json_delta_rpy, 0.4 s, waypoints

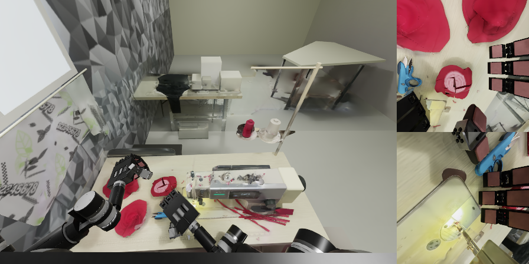R 437 134 11, 0 85 -53, 100 -1 -2, 36, tips -23 92 160, -28 124 153, -39 148 132, -36 168 107. L 579 274 145, 66 -74 -11, -49 -54 69, 59, tips -24 -97 159, -22 -158 170, -29 -180 147, -28 -199 118. Base. Camera 107 0 881, 73 1 -68, 0 -100 -1

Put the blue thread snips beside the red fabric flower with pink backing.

{"right": {"position": {"x": -0.3, "y": 3.6, "z": 7.0}, "rotation": {"roll": 0.1, "pitch": -0.2, "yaw": 0.2}, "thumb": {"thumb_x": -0.2, "thumb_y": -0.3, "thumb_z": 0.6}, "index": {"index_x": 0.0, "index_y": -0.1, "index_z": 0.0}, "middle": {"middle_x": -0.1, "middle_y": -0.3, "middle_z": -0.2}, "ring": {"ring_x": -0.2, "ring_y": -0.5, "ring_z": -0.4}}, "left": {"position": {"x": 0.0, "y": 0.0, "z": -0.1}, "grip": 0.48, "thumb": {"thumb_x": -0.2, "thumb_y": 0.1, "thumb_z": 0.1}, "index": {"index_x": 0.5, "index_y": -0.6, "index_z": 0.5}, "middle": {"middle_x": 0.5, "middle_y": -0.7, "middle_z": 0.5}, "ring": {"ring_x": 0.1, "ring_y": -0.2, "ring_z": 0.1}}}
